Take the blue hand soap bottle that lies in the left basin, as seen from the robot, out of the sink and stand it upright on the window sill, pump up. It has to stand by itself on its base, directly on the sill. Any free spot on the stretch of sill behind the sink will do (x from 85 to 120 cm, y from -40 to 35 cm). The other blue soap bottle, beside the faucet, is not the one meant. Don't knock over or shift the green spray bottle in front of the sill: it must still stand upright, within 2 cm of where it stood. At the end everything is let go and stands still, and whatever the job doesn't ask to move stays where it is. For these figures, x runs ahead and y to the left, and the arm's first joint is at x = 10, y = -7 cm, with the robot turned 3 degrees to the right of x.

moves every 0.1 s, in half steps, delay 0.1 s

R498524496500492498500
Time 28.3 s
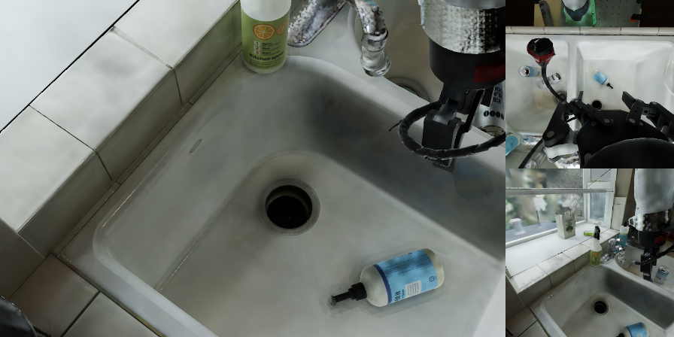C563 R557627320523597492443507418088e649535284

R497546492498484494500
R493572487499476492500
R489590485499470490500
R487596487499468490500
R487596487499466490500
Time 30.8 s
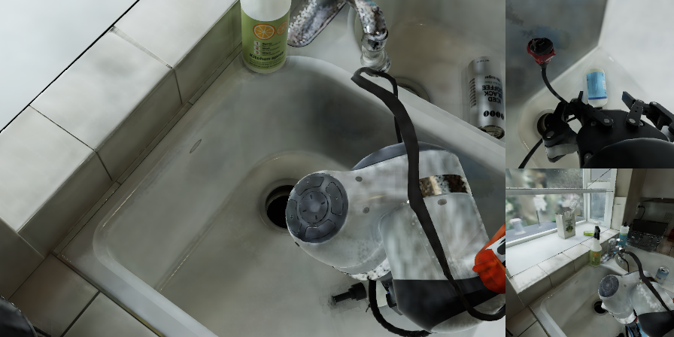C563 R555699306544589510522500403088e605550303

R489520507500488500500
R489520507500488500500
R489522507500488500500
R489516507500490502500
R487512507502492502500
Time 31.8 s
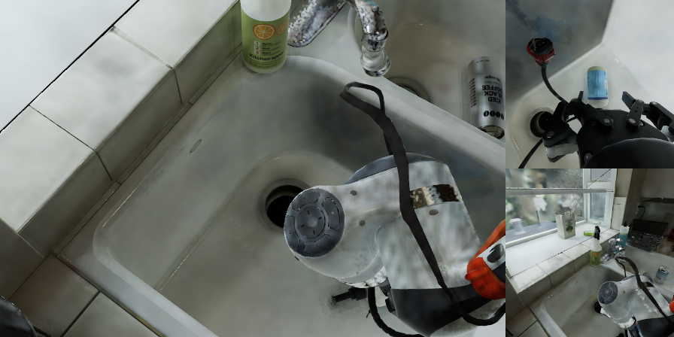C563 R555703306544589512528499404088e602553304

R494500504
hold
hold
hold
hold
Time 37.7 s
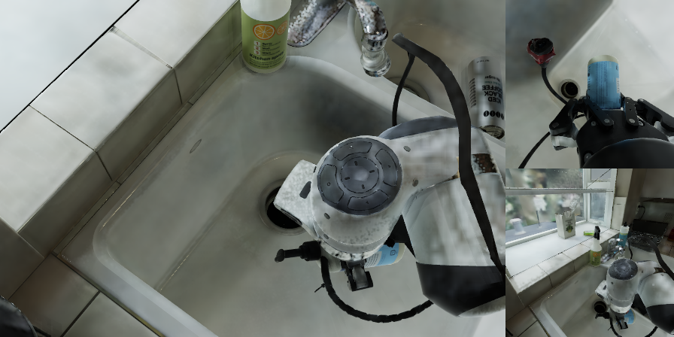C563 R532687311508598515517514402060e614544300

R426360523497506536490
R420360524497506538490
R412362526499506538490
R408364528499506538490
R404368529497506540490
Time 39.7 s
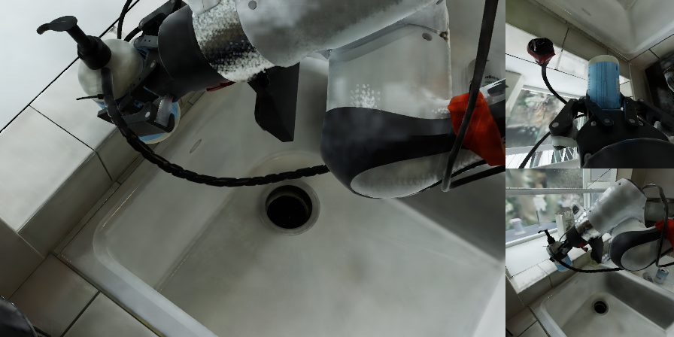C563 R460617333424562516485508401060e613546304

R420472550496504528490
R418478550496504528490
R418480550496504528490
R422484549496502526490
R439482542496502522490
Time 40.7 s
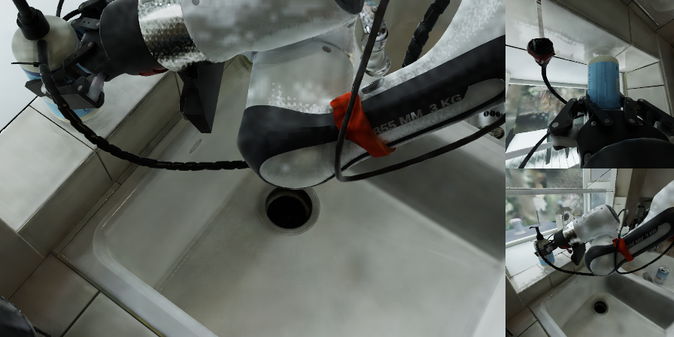C563 R441620342413547516482500402060e597559313

R474482524501502510490
R474482524501502510490
R474482522503502510490
R478478521503502510490
R483476519503502508490
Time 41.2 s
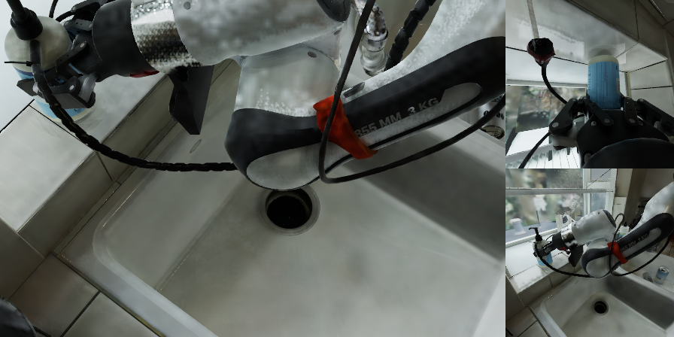C563 R439621343412545515482499402060e595562314

R488474521504502506490
R490472521504502506490
R492470522504502506490
R494472522504502506490
R497476520
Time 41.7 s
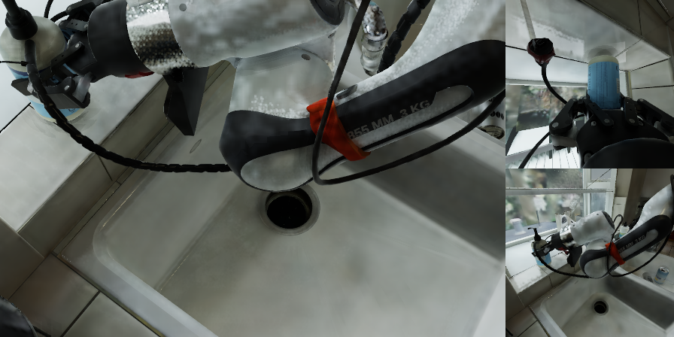C563 R438620344412544516482499402060e594563314

R497486514
R499494508
hold
hold
hold
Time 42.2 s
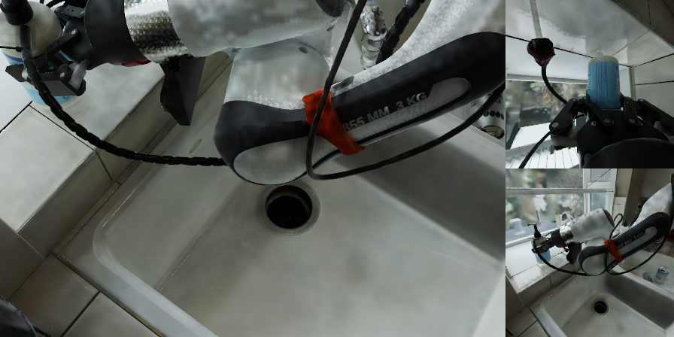C563 R437618346411542517481500402060e594563314

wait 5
R500506498
R500512498
R500516498
R502520498
R502522498
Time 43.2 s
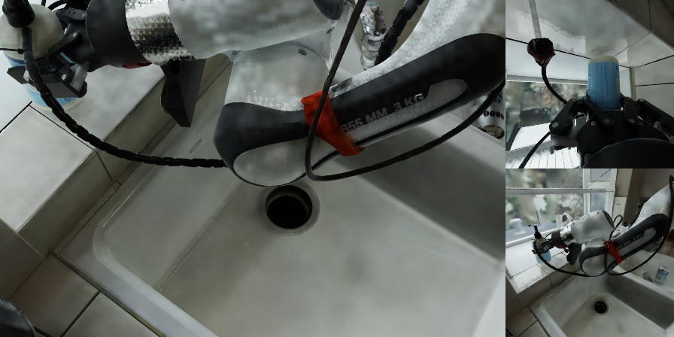C563 R437619346411542517481500402060e593564315

R502520498
R502520498
R502522498
R502520498
R502520498
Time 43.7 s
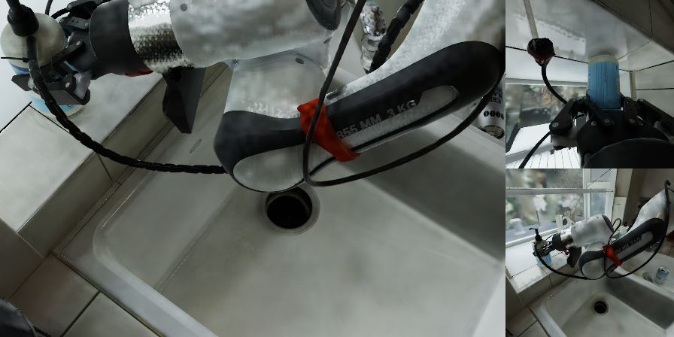C563 R437623346411542516482499402060e593565315

R504524498
R504528498
R500500500500500500490
hold
hold
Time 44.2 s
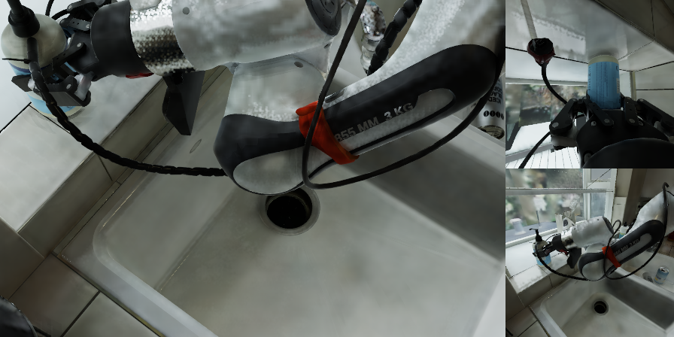C563 R437623346410541517482499402060e592565315

hold
R500500500500500500527
R500502500500500500527
R500502500500500500527
R502504500500500498522
R504512498500500498513
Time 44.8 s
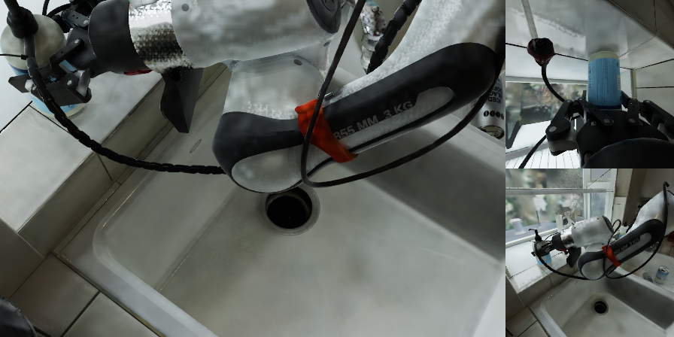C563 R436621346410539517481499402079e592565315

R504516496
R504516496
R504514496
R504512498
R502506498
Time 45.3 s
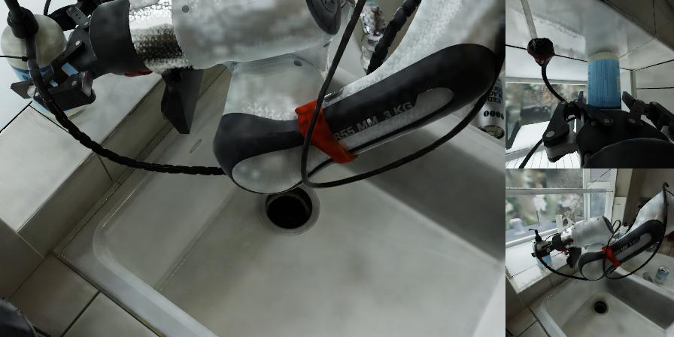C563 R436622346410540517482499402088e592566315

hold
hold
hold
R514488497
R527478494
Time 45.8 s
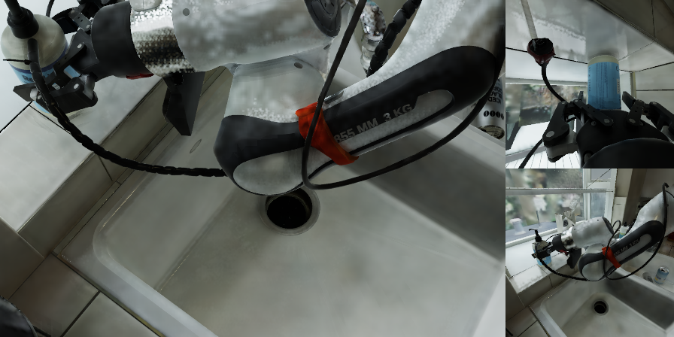C563 R437623346410540517482500402088e593564315

R555458490
R579442488
R599430485
R614426482
R591448482
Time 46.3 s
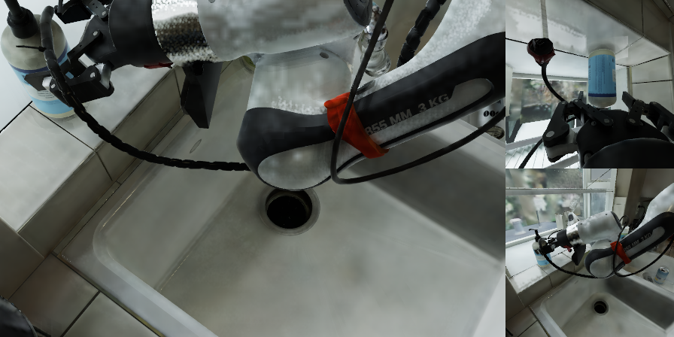C563 R445613345409539517481500402088e599558314

R567472485
R541494487
R525504488
R515504491
R510498497
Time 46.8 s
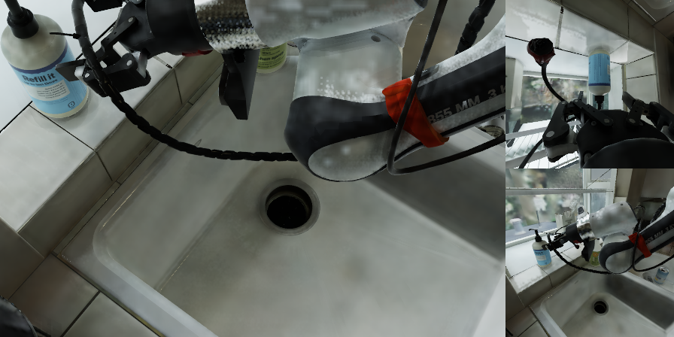C563 R453611343410540517481500402088e607551312

R506492500
R502492500
R500494500
hold
hold
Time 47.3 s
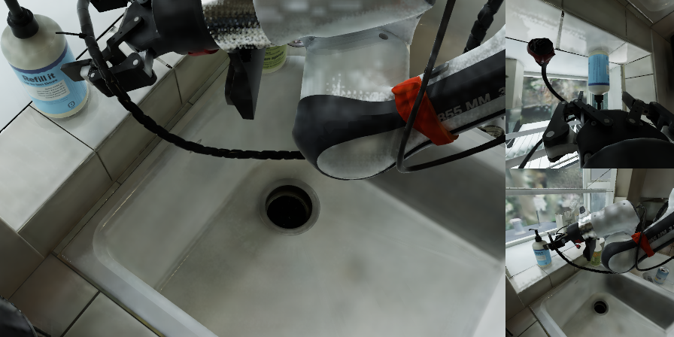C563 R454610343410540517481500402088e608551312

hold
hold
hold
hold
hold
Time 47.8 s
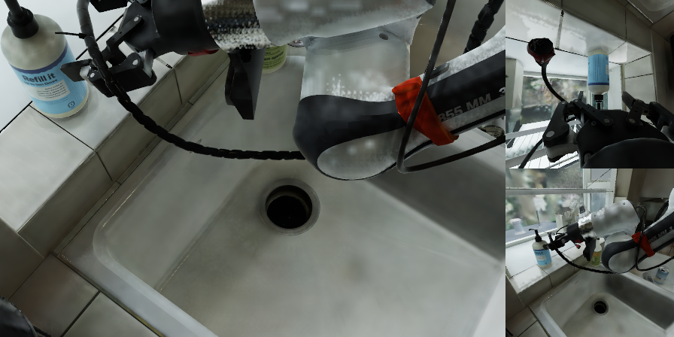C563 R454610343410540517482500402088e608551312

hold
hold
hold
hold
hold
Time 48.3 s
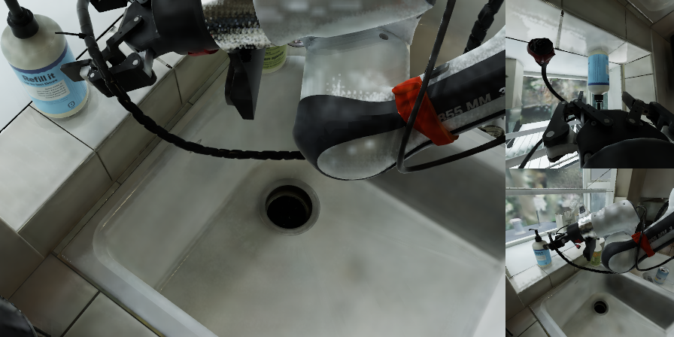C563 R454610343410540517482500402088e608551312

hold
hold
hold
hold
hold
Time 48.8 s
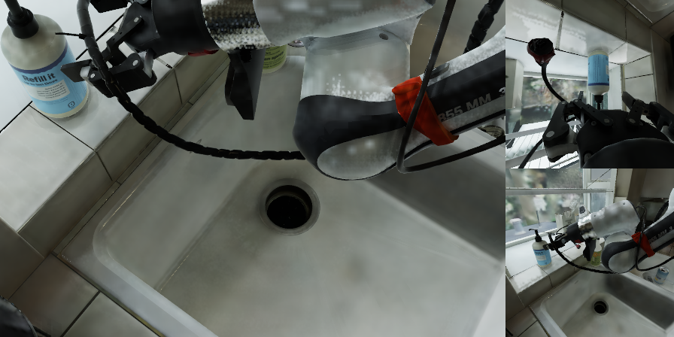C563 R454610343410540517482500402088e608551312

done
